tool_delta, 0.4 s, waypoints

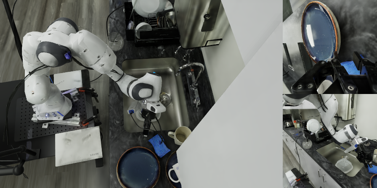R 30 1074 287, -11 69 -72, 13 73 67, 35. Camera 1152, 1 89 45, 100 -1 0

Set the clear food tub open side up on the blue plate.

R508565433488495493521
